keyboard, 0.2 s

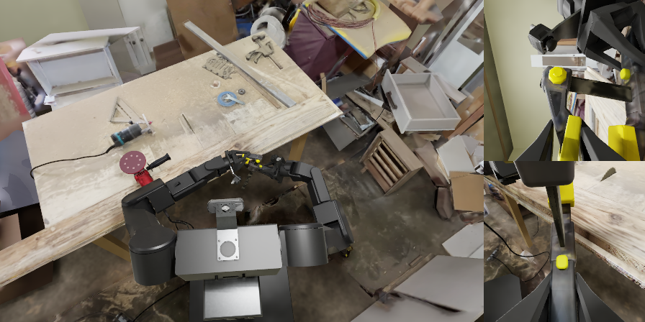R 73 1143 604, -86 42 29, 32 -1 95, 22. L 2 1052 623, 92 1 40, -1 100 0, 24. Camera 1214, -2 87 49, 100 2 0

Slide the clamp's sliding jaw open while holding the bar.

R> d1 r3 k1 l2 x22 L> a4 f3 w2 k1 l3 x24
